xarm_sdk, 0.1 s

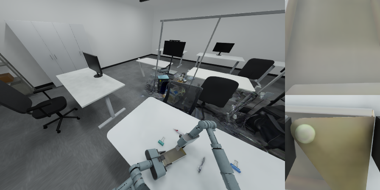R 466 -312 41, -8 22 -97, 35 -91 -24, 51. L 395 -188 25, 29 -78 -55, -94 -35 0, 75. Base. Camera 212 1 797, 79 0 -62, 0 -100 0
right.set_servo_cartesian([466.5, -312.4, 41.0, -166.4, -0.3, 21.1])
right.set_gripper_position(497)
left.set_servo_cartesian([395.4, -188.4, 25.4, 180.0, -56.8, -69.4])
left.set_gripper_position(724)
base.move(0.0, 0.0, 0.0)

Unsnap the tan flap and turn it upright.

right.set_servo_cartesian([467.4, -314.8, 44.2, -158.1, 0.0, 21.2])
right.set_gripper_position(92)
left.set_servo_cartesian([395.4, -188.4, 25.4, 179.9, -56.8, -69.4])
left.set_gripper_position(325)
